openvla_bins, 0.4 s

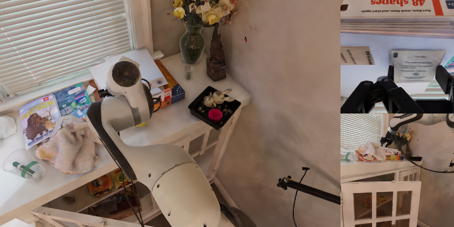R -216 -89 871, -30 3 95, -88 37 -30, 63. Camera 1153, 1 -62 -78

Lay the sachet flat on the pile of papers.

128 128 128 128 128 128 67
